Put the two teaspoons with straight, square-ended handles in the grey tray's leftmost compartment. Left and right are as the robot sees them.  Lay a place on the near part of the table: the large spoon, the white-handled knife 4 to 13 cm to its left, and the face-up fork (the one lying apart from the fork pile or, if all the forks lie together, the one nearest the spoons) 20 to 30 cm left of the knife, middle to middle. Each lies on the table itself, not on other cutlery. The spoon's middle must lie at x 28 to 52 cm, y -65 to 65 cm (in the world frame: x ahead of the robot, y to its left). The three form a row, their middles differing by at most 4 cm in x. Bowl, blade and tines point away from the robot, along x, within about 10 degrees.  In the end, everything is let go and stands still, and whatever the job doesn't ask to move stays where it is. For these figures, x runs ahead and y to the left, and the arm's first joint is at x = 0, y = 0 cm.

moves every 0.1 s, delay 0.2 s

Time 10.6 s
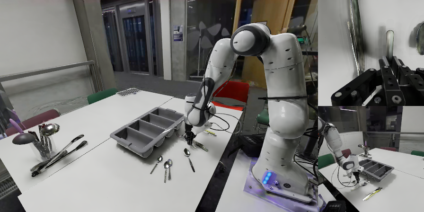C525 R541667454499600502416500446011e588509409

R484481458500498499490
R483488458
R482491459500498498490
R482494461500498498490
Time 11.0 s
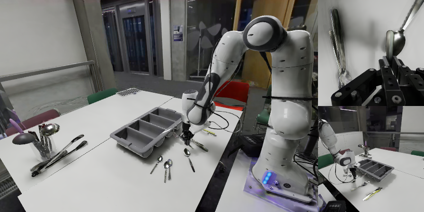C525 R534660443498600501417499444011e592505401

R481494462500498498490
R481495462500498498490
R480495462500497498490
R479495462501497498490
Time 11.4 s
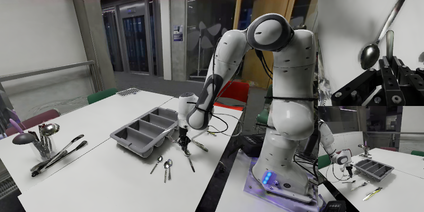C525 R528659430498600501419499441011e591504397

R478495462501497498490
R476495463501498498490
R475495463501498498490
R474495464501498498490
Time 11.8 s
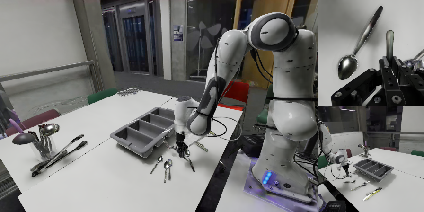C525 R522659417498600500421499438011e589504393

R473497464501498498490
R472498464501498498490
R472500464501498497490
R471502463501498497490
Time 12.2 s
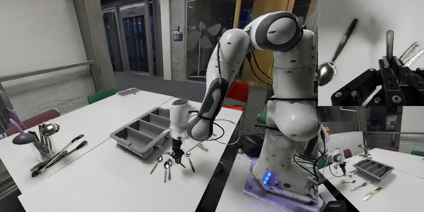C525 R515657405497600500423498436011e588504390

R471504463501498497490
R470505463501498498490
R470505463501498498490
R470505463501498497490
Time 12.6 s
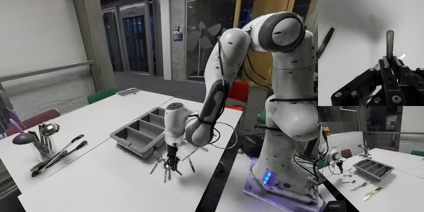C525 R509656392498600500425498434011e586505387

R470505463501498497490
R469505463501498497490
R468505463501498498490
R468505463502498498490
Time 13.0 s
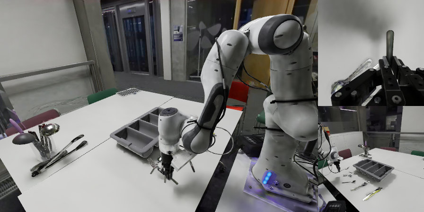C525 R502656380498600499427498431011e582507384

R469506462502498498490
R469506462502498497490
R468506462502498497490
R468506463502498498490
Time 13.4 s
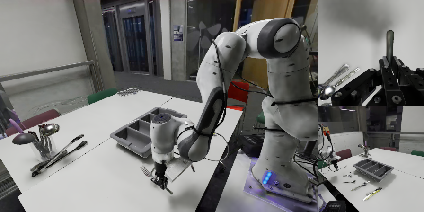C525 R495656367498600499430498429011e577510381

R467506463502498498490
R468507463502498498490
R467507462502498498490
R467507462502498498490
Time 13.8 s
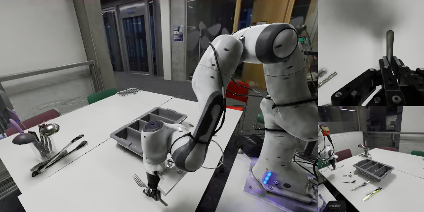C525 R488656355498600499432498426011e573513377

R467507462502498498490
R466507462502498498490
R466507463502499498490
R466508463503499499490
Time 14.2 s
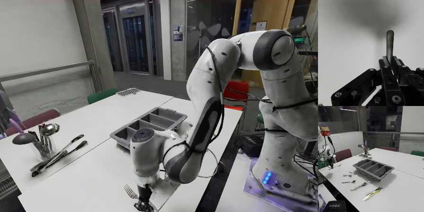C525 R481656342499600498435498424011e568517373

R466509463503499499490
R466511463503499499490
R465513463503499499490
R465519465503499499490
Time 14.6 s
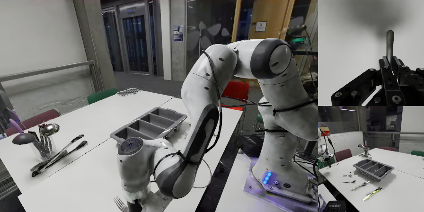C525 R474656329499600498438498422011e563522369

R466523468503499499490
R472522479503500499490
R475526487503501499490
R478527493503501499490
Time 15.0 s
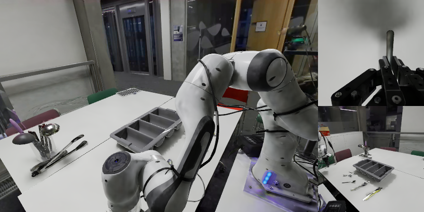C525 R467658317499600498440498420011e558530364

R480527496503502499490
R483523499503502499490
R485521502503502499490
R487519505504502500490
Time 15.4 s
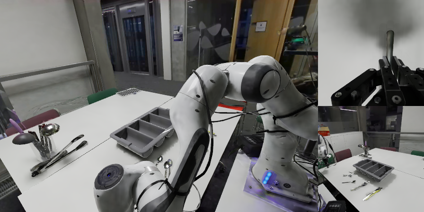C525 R464664313500600497441497419011e554536361

R488517506504502500490
R489517507504502500490
R489514507503502500490
R489514507503502500490
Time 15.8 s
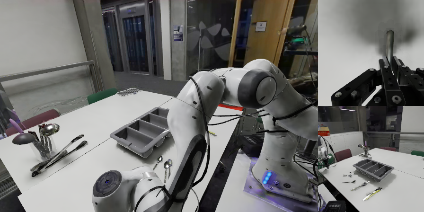C525 R463668312500600497441498419011e552540361

R489515507503502501490
R489515507503502501490
R489513507503502501490
R488511507503502501490
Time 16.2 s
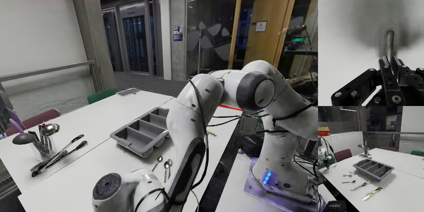C525 R464670312501600497441498419011e552541360

R487509507503502502490
R487508507503502502490
R488508507503502502490
R488508507503502501490
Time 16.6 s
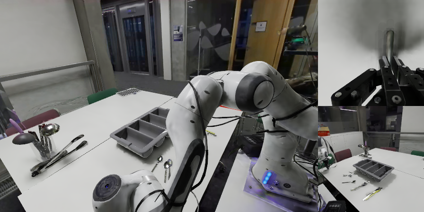C525 R464671312501600497441499419011e551542360

R490508505503502501490
R493506503
R497504502
hold
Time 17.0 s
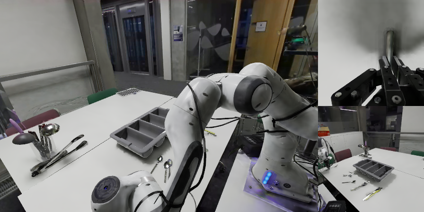C525 R461672313500600499440499420011e550544360

R502498501
R503498501
R502498501
R502498501
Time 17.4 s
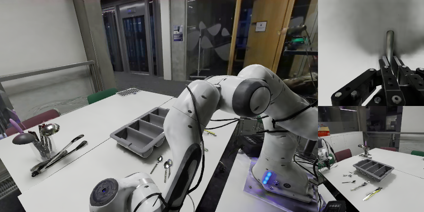C525 R460673313500600500439500420011e550545360

R502498501
R501498501
R501498500
R501498500
R501498501
R501498500
R501498500
R501498501
R501498501
R502499501
R502499500
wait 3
R502500501499500500518
R502500501499500500518
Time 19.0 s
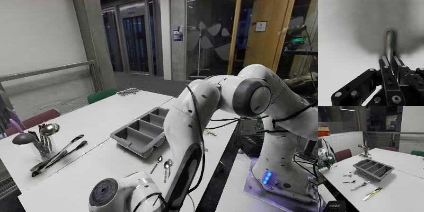C525 R460673313500600501439500420011e550545360

R501500501499500500517
R501500500499500500508
hold
hold
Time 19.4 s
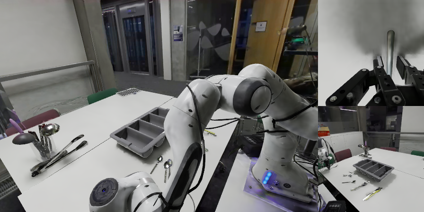C525 R461673314500600501440501420028e550545360

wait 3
R498501499
R498501499
R499488500
R501476501
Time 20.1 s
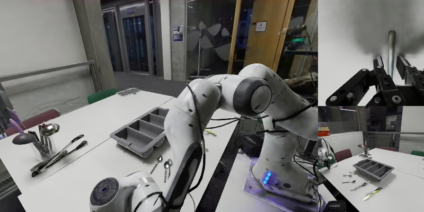C525 R461673314500600501439501420028e550544360

R507469512500502500511
R514465522500504499511
R521472534500509499508
R526479541500513498500
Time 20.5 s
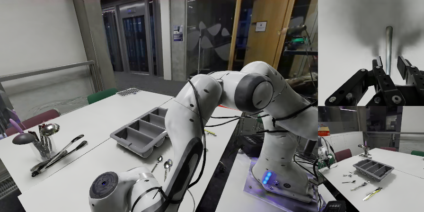C525 R460668315499600500438499421035e552541361

R528487545501516499500
R528492545501517500500
R528496544501518500500
R528497542500518500500
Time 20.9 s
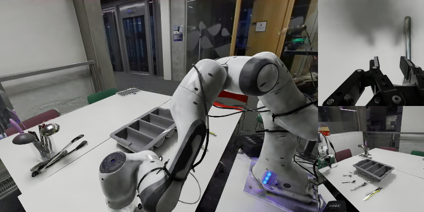C525 R466662327500600500429500429039e556531366

R527496542500518500500
R525496542500518501500
R525495542500518501500
R524495541500518501500
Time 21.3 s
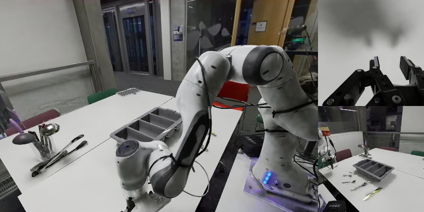C525 R473662340501600500418501443039e561525370

R524495540500518501500
R523495540500518501500
R523495539500518500500
R523495539500518500500
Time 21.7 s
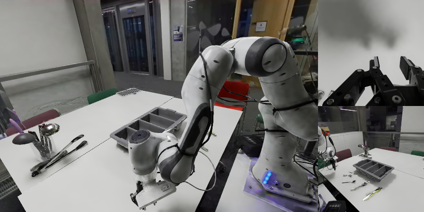C525 R480662354500600500409500459039e565519374

R522495539500518501500
R521495539500518501500
R521495539500517501500
R519495537500517501500
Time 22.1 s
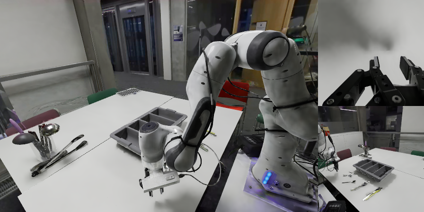C525 R488662367501600500403501476039e569515377

R513495525500512501500
R511495521500511501500
R508495518500510501500
R507495517500510501500
